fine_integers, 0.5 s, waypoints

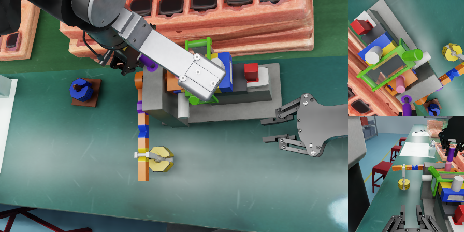R 248 -154 162, -10 97 -21, 99 11 0, 18. L 363 54 205, 14 22 -97, -86 50 -1, 17. Camera 149 -197 696, 21 34 -92, 8 -94 -34
24829,-15357,16174,-12758,-14180,-10298,1846,36331,5397,20486,-14483,25214,1752,1687

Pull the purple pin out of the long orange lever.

24815,-15355,16165,-12759,-14181,-10300,1956,36372,5443,18965,-14362,25222,1837,0
